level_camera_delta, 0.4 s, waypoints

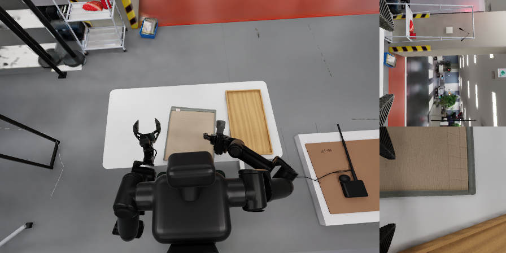R 148 1211 404, 1 85 53, 99 6 -10, 94. L -272 1031 459, -13 -4 99, 99 3 14, 94. Camera 1255, -1 93 36, 100 1 0

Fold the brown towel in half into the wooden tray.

R511506489495499494500
